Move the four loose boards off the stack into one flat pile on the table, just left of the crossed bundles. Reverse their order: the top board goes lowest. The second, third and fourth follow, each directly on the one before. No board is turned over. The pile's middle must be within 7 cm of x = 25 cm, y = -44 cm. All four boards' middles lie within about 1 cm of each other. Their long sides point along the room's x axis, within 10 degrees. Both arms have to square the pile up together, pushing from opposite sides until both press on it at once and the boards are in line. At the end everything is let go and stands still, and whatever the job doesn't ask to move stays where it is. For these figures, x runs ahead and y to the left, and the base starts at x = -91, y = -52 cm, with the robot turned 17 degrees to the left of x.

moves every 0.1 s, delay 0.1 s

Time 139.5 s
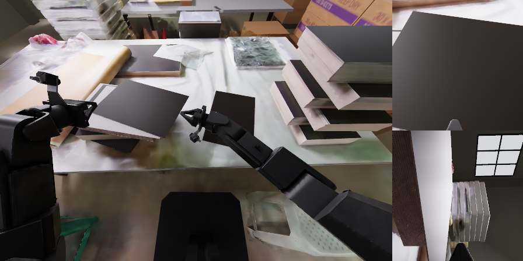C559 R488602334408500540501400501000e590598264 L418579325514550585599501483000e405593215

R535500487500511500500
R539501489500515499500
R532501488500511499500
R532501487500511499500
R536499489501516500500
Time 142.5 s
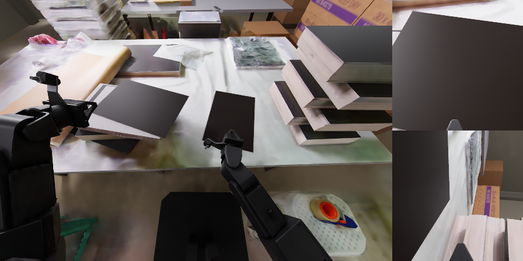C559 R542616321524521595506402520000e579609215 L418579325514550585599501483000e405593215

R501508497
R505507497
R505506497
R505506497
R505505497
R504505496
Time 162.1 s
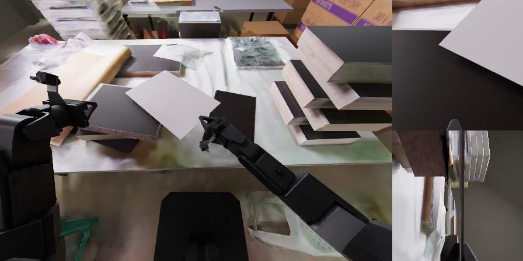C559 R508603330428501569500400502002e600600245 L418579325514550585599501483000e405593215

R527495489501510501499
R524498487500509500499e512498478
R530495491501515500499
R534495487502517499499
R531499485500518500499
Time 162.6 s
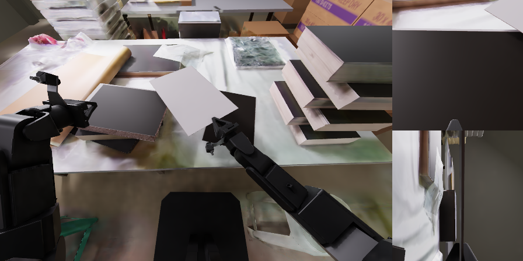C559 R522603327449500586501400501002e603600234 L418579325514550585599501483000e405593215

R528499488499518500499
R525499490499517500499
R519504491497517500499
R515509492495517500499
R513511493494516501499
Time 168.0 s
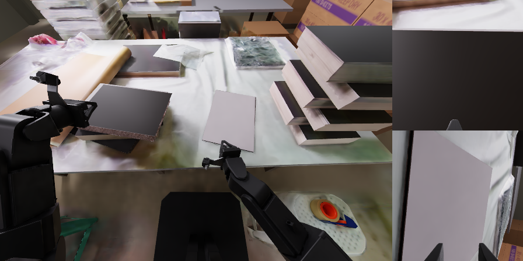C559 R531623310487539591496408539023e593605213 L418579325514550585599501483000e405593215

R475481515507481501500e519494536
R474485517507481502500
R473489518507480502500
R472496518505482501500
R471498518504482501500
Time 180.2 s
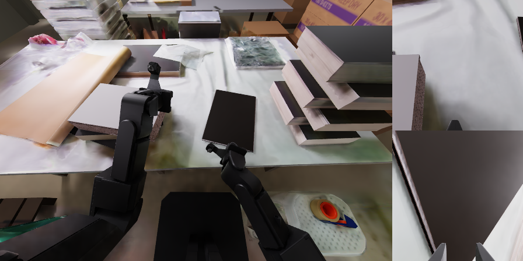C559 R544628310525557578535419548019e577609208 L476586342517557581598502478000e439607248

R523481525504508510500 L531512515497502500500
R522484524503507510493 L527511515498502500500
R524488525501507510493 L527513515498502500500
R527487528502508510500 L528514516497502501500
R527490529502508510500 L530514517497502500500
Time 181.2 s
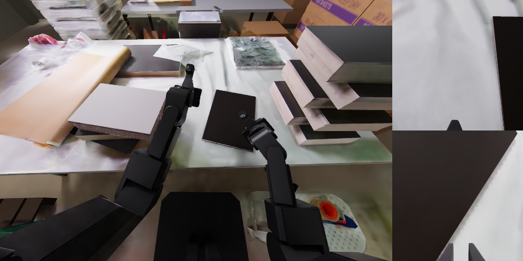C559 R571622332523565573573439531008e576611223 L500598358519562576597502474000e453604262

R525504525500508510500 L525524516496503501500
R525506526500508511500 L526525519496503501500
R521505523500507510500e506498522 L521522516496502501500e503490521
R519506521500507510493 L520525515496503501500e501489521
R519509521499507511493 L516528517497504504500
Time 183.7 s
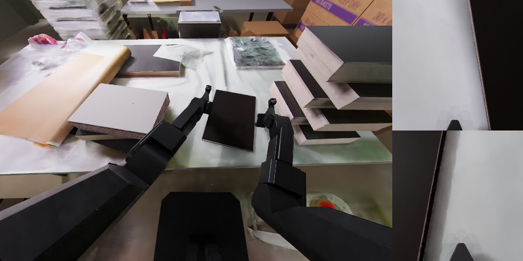C559 R591641353508577564599501486000e570609246 L518640374526576559592499461000e460591284

R500502496e509501494 L497510492e492501500
R499503494e509501492 L496506493501502503500
R501504494 L498506494
R501503495 L497506495
R501504496 L498506495
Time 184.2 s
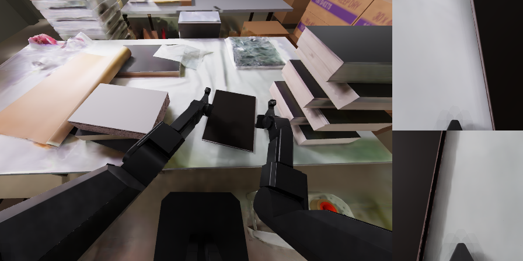C559 R591641352509576565599500486000e571609244 L517641373526576560592499461000e458591284

R501503496 L498506495
R501503496 L498506496
R501503496 L498507496
R501503497 L498506496
R501503497 L498505496
R501503497 L499505497
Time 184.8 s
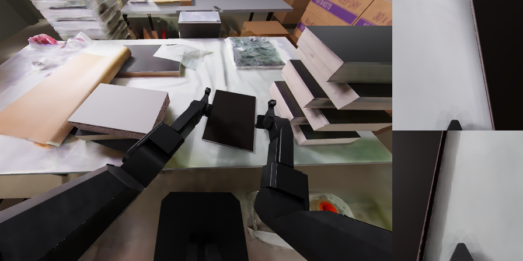C559 R591641351508576565599500487000e571609243 L517641372526576560592500460000e458592283

R501503498 L499505498
R502503498 L499505498
R501503498 L499505498
R502495498 L499497498
R503488498 L500489498
R502488501 L502489499
R500490505 L505489502
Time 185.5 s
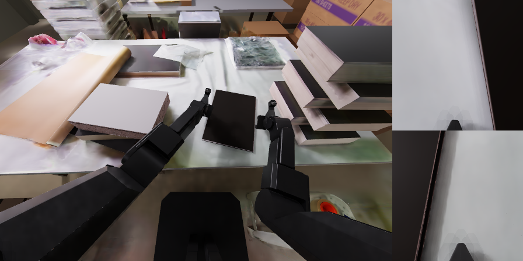C559 R591641349508578562599500487000e572610243 L517642371525578558592500461000e457592283

R495491508503500500500 L510491503
R491493509 L514493502
R487493510 L518493501
R486493510 L521493500
R485493510e499500505 L518493500e506495507
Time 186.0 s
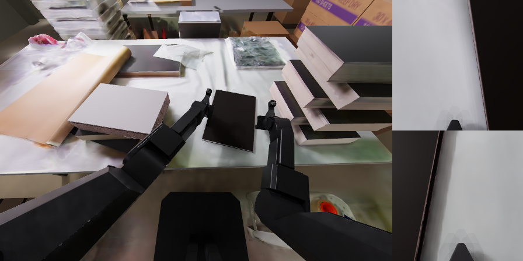C559 R591641349509578562599499487000e572610243 L518642370524578558592501461000e458592283

R486493510e500499505 L515494501e504494508
R488493509 L513493502
R492493508 L510493503
R491493508 L512493502
R489493509 L515493502
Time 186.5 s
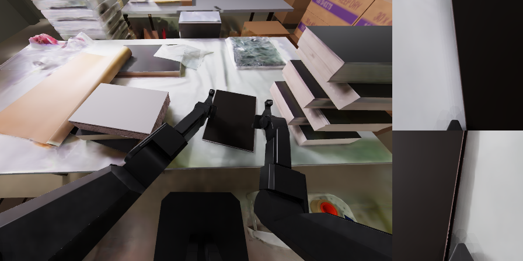C559 R587641350508578562599500487000e571610243 L521642369524577559592501462000e460592284

R486493510 L517493501
R487492510e498499506 L516493501
R491492509e500499505 L513493501e504495507
R492492509503498500500 L512493502e503495507
R491493508 L511493502
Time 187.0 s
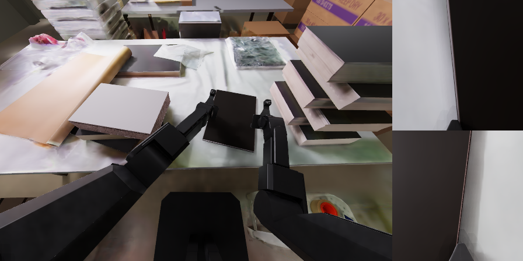C559 R586641351510578562599499485000e571610243 L523642369523577559593501463000e461591284

R492493508 L511493502
R492492508 L511493502
R493493508 L511493502
R493495506 L511493502
R493494506 L511493502
R493494506 L511493502
R500495504 L505493504
R507495502 L498493505
R514494500 L491492507
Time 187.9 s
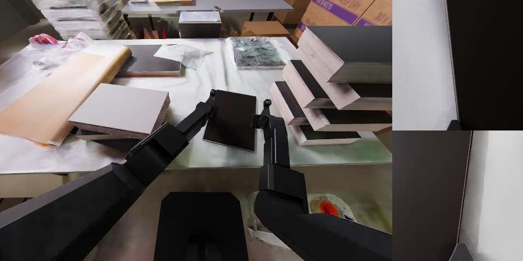C559 R586641351509577563599500487000e572609243 L523642369524577559592501461000e460591285

R519493499 L486490509
R519483498 L487479508
R517473497501503499500 L491468507
R509456494503502499516 L496451501504499498516
R506447489503502500516 L503438495505500496516
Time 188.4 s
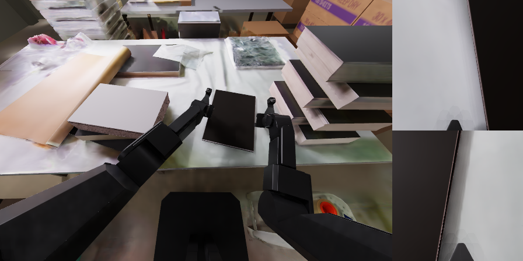C559 R588636349506579561599501489001e574609242 L516639368522580556592502462001e454591284

R503444482505502499540 L503434488506502495540
R501447476505502499530 L498436483506502496530e478500496
R496454469504502500540e499504480 L495442476506501497540
R493457467504502500528e498504479 L496446471506502497528
R490460463504501499536 L499451465505503496537
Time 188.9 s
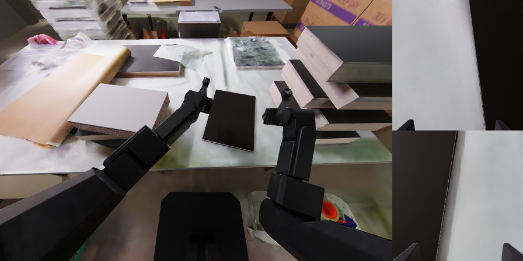C559 R587615337507579561599500488061e574610236 L512617357521580557593502463060e444592280

R490460463505501500524 L496453464505502497525
R491472475504501500521 L499463477505502497521
R497483488504502500510e504500491 L504473490505503496510
R500490494502502500505e508499495 L503481497503501497505
R500492493 L501484497503500498500
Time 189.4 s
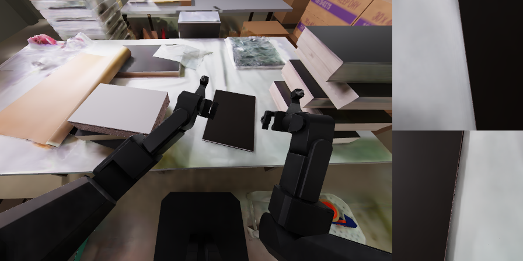C559 R582604324507578563599501487099e572611228 L509606344523579557592501461098e438594275

R504490494 L500484497503501498500
R503491495 L501485497503501498500e493494507
R504493497 L501486500503501498500e494493508
R504495499e507499498 L503486503504502499500
R504496500e507499499 L504482507504501498500
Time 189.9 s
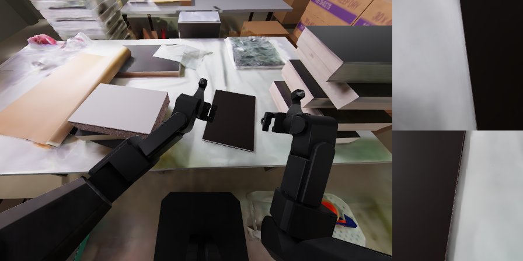C559 R581603322507578563599501488099e573611227 L508607341523579556592500462098e436594275

R504496499 L504482506504501498500
R504496499 L504482507504501498500
R504497500 L504486505503500498500
R503498500 L502494502
R503499500 L502497501
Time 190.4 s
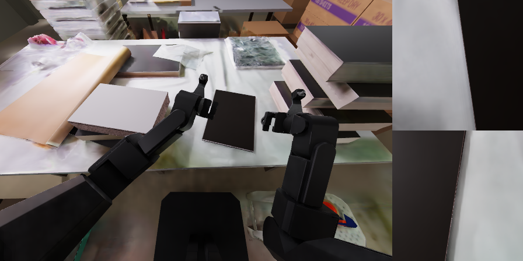C559 R581602322507577563599500488099e574611227 L509603342524577559592501461098e436593276

R502499500 L502498500
L501498501
hold
hold
hold
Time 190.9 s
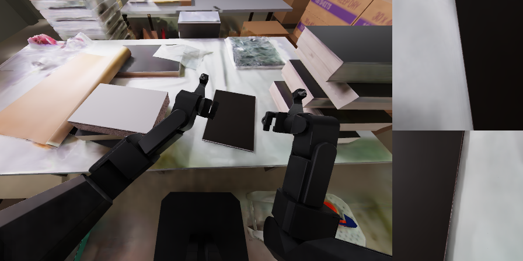C559 R582602322508577563599500487099e575611227 L509602342525577559592500461098e436593276

hold
hold
hold
hold
hold
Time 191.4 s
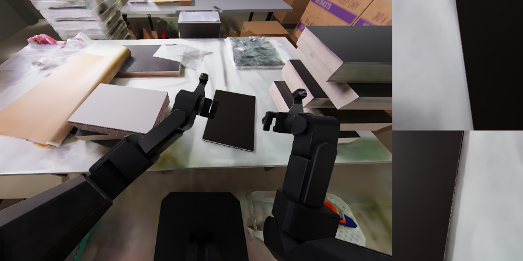C559 R582602322508577563599500487099e575611227 L509602342525577559592500461098e436593276

hold
hold
hold
hold
hold
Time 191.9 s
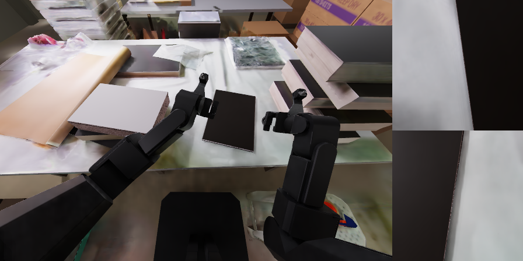C559 R582602322508577563599500487099e575611227 L509602342525577559592500461098e436593276

done
